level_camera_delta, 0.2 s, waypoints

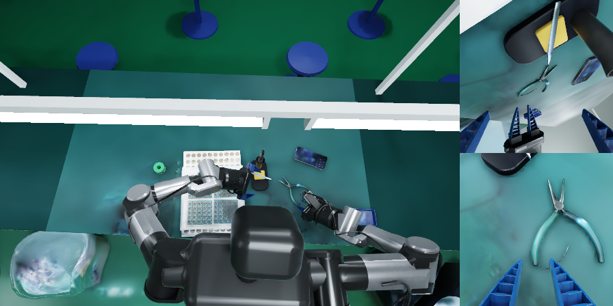R 330 1243 205, -40 82 42, 72 -1 70, 32. L 114 1165 287, 67 74 9, 28 -36 89, 100. Camera 1295, 0 94 35, 100 0 0

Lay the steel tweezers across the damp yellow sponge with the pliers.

R506456491500500500502 L500500500500500500501
